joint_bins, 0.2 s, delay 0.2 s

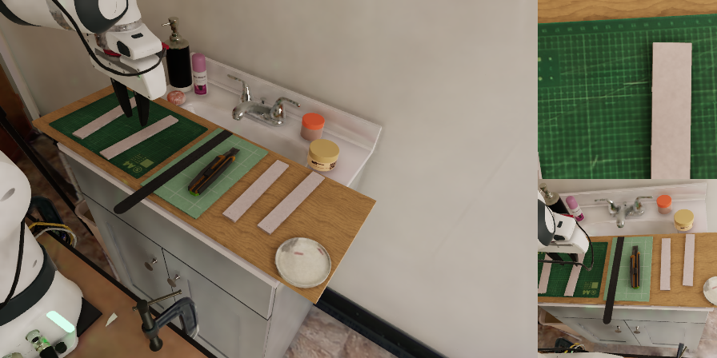R joints 4 -9 18 -152 3 143 71, 377 150 76, 0 0 -100, -9 -100 0, 47. Camera -36 -420 533, 63 34 -70, 53 -85 7

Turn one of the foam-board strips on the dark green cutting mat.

128 132 128 127 126 133 129 142
